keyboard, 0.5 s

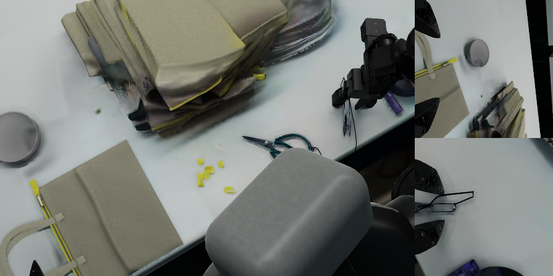R 360 1092 267, -1 99 -14, 100 0 -5, 41. L -387 893 -95, -8 58 81, 99 -2 12, 92. Camera 1106, 0 99 17, 100 0 0

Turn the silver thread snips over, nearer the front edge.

R> r28 s1
